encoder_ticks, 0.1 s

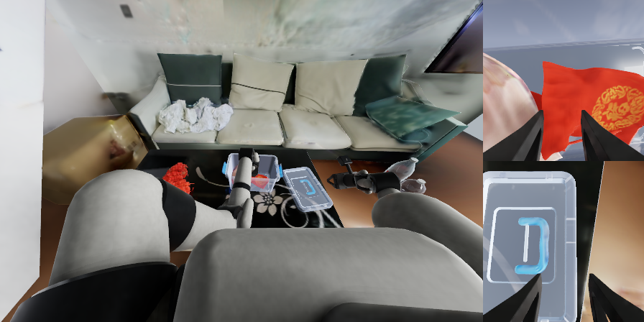R joints 22 42 29 -124 20 60 -32, 467 -402 138, 60 11 -79, 17 -99 0, 40. L joints 0 -23 -8 -85 -16 74 0, 562 7 70, 33 -13 -93, -15 -98 8, 32. Torso joints 405. Base. Camera 64 58 687, 70 0 -71, -1 -100 0
2303,2522,2382,634,2272,2732,1689,40,2048,1785,1953,1083,1860,2895,2046,32,405,0,0,2048

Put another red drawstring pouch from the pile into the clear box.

2303,2522,2382,634,2272,2732,1689,39,2051,1784,1953,1069,1858,2912,2046,33,405,0,0,2048
